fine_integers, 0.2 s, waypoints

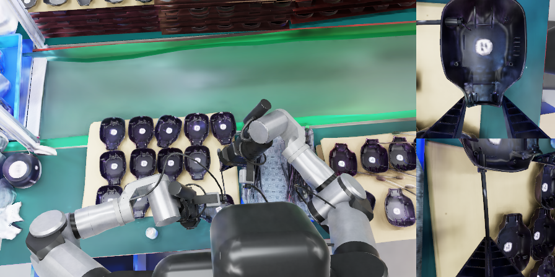R 375 -12 72, -25 45 -86, 1 88 47, 4. L 243 77 67, 0 -35 -94, -100 -5 1, 47. Camera 59 56 1223, 35 -2 -94, -8 -100 0
37549,-1190,7172,770,-28127,-6978,379,24273,7749,6679,20810,-19668,3605,4710

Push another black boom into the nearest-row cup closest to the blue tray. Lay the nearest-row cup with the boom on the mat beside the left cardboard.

37391,-1208,7158,767,-28084,-6970,0,24290,7745,6690,20811,-19668,3607,444
